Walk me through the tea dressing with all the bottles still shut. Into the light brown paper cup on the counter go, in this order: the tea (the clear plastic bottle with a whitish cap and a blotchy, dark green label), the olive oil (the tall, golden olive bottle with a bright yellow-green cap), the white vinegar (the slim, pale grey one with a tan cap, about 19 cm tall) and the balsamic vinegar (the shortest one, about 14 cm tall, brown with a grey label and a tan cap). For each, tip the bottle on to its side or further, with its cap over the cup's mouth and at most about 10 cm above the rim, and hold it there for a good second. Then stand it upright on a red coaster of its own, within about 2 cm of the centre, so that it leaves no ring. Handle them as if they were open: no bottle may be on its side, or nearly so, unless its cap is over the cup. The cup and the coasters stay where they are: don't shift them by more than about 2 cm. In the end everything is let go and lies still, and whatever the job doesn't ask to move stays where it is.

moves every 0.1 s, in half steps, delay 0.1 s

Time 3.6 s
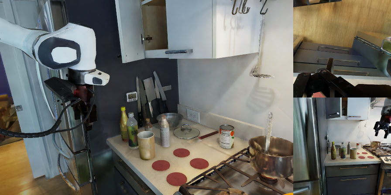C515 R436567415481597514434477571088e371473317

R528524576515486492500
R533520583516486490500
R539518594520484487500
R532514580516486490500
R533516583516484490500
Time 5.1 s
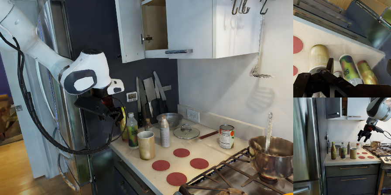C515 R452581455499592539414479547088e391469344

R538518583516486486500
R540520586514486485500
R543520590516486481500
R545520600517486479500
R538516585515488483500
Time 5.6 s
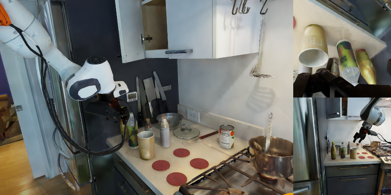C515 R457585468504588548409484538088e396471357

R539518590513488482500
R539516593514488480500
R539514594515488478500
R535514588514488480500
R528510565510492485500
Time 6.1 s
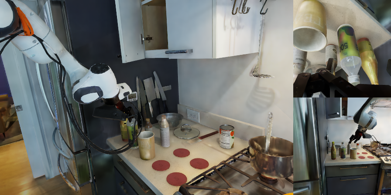C515 R462589482510583555405491531088e401476369

R530506557509494486500
R529502550508494488500
R526498546510494489500
R524498543509496491500
R524498538507496490500
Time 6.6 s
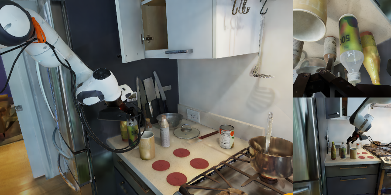C515 R464592490512580559404495527088e404479376

R521498535506496492500
R519498534506498492500
R519496534506498492500
R518496531506498492500
R517494524505498494500
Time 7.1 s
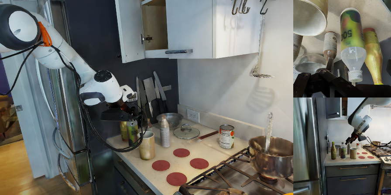C515 R466593494514578561403498525088e405482379

R515494519504498495500
R515492514
R512490512
R510490512
R510490512
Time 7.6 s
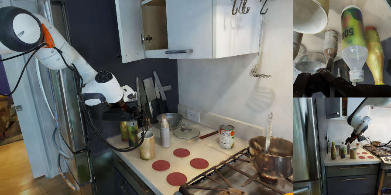C515 R467593495514578561403498525088e406483380

R508492511
R508496506
R505500504
hold
hold
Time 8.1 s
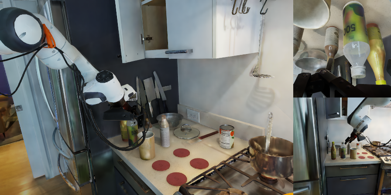C515 R468592497515577562403499524088e407483381

hold
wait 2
R499516506500498500500
R498534513500494500500
R500558522500492500500
R505578531498490499500
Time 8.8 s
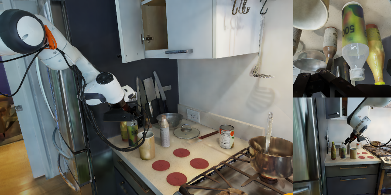C515 R467594498514577563403499523088e408484382

R511584546498492499500
R516584559
R518576564
R518568564
R517556557
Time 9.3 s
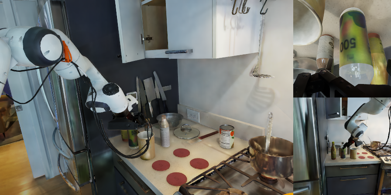C515 R468608504511578562402499518088e414493390

R514546549
R511528537
R506512525
R504502515
R499496511
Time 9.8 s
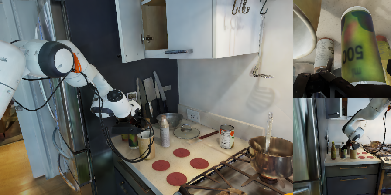C515 R470616510511577563402498519088e418501396

R498496508502500496460
R497496505499500497460
R496500503501500498460
R499500502500500500460
R501502498500500500460
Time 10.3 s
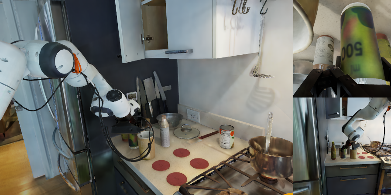C515 R469615512512577563402500519064e418501397

R501502498500500500460
R501478498500500500460
R501456498500500500460
R501424498
R497392496
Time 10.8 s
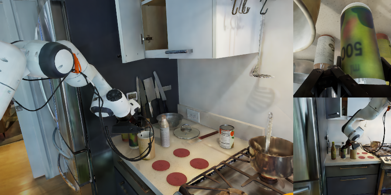C515 R471614512513577563402501519063e417501397

R489402495
R480428486499498506490
R478460476498498508490
R480482472496498509490
R482488473496500509490
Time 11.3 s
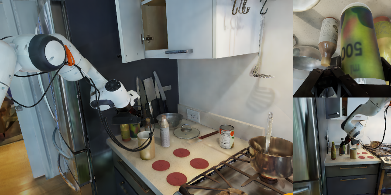C515 R472603515515575564402503519063e413497395

R483486476496500509490
R484484479497500505490
R485484486
R489488490
R495496496
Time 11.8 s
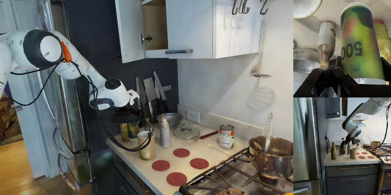C515 R470602512513577563402500519063e412494393

hold
R503506504
R504506506
R504504506
R505504507
R505504507
R505504507
R505504507
R505504507
R504500500500502509490
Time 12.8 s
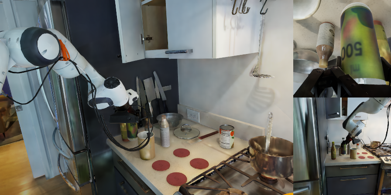C515 R469601510512577563402500519063e411493392

R502496492501506516490
R501488480501512530490
R498480468501516538490
R493470459502518546490
R490464448502520550490
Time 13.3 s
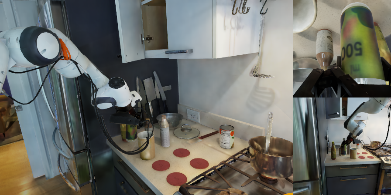C515 R470602509505578562404486525063e412492391

R486462442501520552490
R480464437499520553490
R476468435499520553490
R473470436499520553490
R474474439499520553490
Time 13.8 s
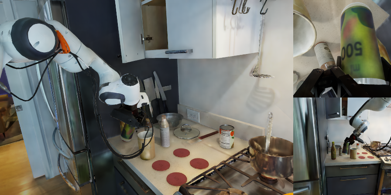C515 R470599502490578562415461535063e414489386

R475478441501520554490
R474480449502522555490
R473484456501522556490
R471486464501520556490
R470488470503520557490
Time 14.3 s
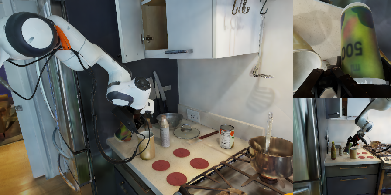C515 R468599492471573562439436546063e418487381

R473490478504518555490
R476492486506518556490
R481488493506516556490
R487482500507516559490
R494472508507516559490
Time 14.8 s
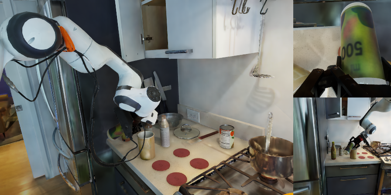C515 R464599487455561565467420551063e422489379

R501464516510516558490
R507460523510516558490
R507460526511514559490
R510462529511514559490
R514464531513514560490
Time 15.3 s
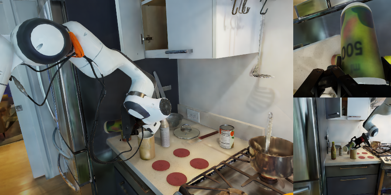C515 R463595486442542570500414552063e428493379

R516468530512512553490
R517470528513510546490
R514474527511508532490
R510476525509508522490
R507476523508506515490
